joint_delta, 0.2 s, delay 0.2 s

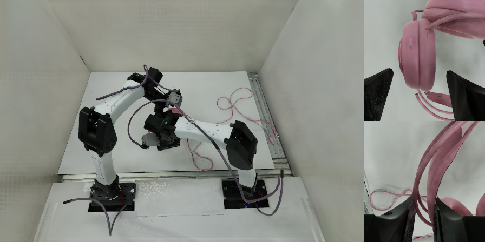R joints 63 113 93 -61 4 -40, 203 23 103, 14 12 -98, 97 21 16, 20. L joints -27 112 100 -62 40 72, 339 38 163, -10 -67 -74, -97 23 -7, 79. Camera -121 -4 857, 51 -2 -86, -2 -100 0

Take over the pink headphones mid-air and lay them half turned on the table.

R500500500500500501480 L484507480548494475499
